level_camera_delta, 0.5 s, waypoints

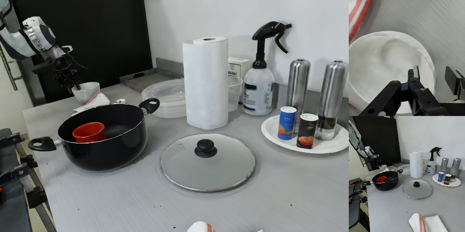R -524 320 1068, 23 97 9, -95 20 24, 41. Camera 384, -4 43 90, 100 10 0

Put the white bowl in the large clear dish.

R501504508504500500459
